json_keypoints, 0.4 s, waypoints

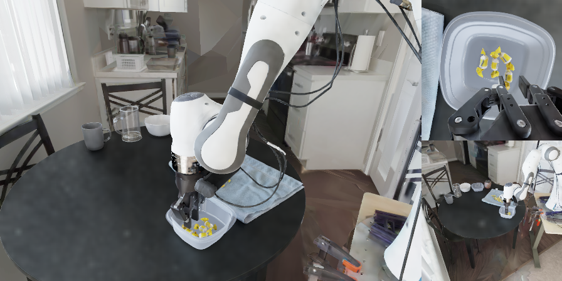R 510 127 52, -1 -1 -100, -4 100 -1, 30. Camera 152 589 550, 50 -76 -41, -83 -55 2
{"arm": {"points": [510.9, 128.2, 171.7, 511.2, 101.7, 52.0, 509.0, 152.1, 51.4]}}

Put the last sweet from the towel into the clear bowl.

{"arm": {"points": [547.1, 50.6, 239.4, 547.9, 24.8, 119.5, 545.4, 74.9, 119.2]}}
